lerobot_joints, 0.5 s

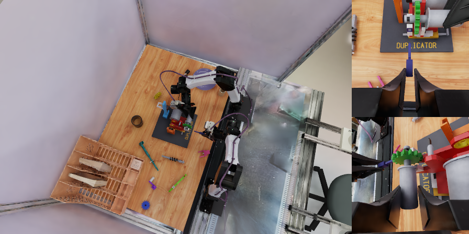R joints 14 114 81 -72 -67 -63, 265 -94 113, -32 87 -38, 77 0 -64, 32. L joints -87 104 73 -55 -62 -85, 151 -21 113, 88 2 -48, 2 -100 -1, 12. Camera 214 303 1349, 10 -28 -95, -94 -34 0
{"right_j1.pos": 13.7, "right_j2.pos": 114.2, "right_j3.pos": 81.3, "right_j4.pos": -71.9, "right_j5.pos": -67.2, "right_j6.pos": -63.3, "right_grip.pos": 38, "left_j1.pos": -87.0, "left_j2.pos": 104.3, "left_j3.pos": 73.2, "left_j4.pos": -54.9, "left_j5.pos": -61.6, "left_j6.pos": -85.2, "left_grip.pos": 14}

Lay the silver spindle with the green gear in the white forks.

{"right_j1.pos": 13.7, "right_j2.pos": 114.1, "right_j3.pos": 79.4, "right_j4.pos": -69.4, "right_j5.pos": -65.9, "right_j6.pos": -62.6, "right_grip.pos": 0, "left_j1.pos": -87.0, "left_j2.pos": 104.3, "left_j3.pos": 73.2, "left_j4.pos": -54.9, "left_j5.pos": -61.6, "left_j6.pos": -85.2, "left_grip.pos": 0}
